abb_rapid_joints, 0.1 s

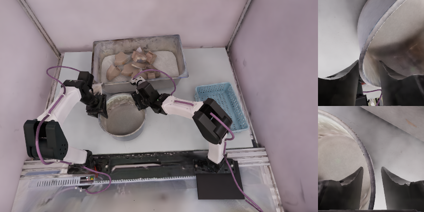R joints 50 108 70 -3 4 13, 320 68 93, 54 53 -65, 62 -78 -12, 34. L joints -4 85 62 -61 13 -5, 232 246 113, 10 -25 -96, -2 -97 25, 35. Camera -158 -29 966, 46 -1 -89, -1 -100 1
T_ROB_R: MoveAbsJ [50.1,107.6,69.5,-3.1,4.0,12.7], vmax, fine, tool0;
T_ROB_R: g_MoveTo 34.5;
T_ROB_L: MoveAbsJ [-4.3,84.6,62.0,-61.2,13.3,-4.6], vmax, fine, tool0;
T_ROB_L: g_MoveTo 35.4;

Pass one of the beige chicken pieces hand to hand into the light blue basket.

T_ROB_R: MoveAbsJ [49.4,106.3,70.2,-2.9,1.2,12.6], vmax, fine, tool0;
T_ROB_R: g_MoveTo 34.9;
T_ROB_L: MoveAbsJ [-4.0,86.4,62.6,-61.4,8.4,-3.6], vmax, fine, tool0;
T_ROB_L: g_MoveTo 35.5;
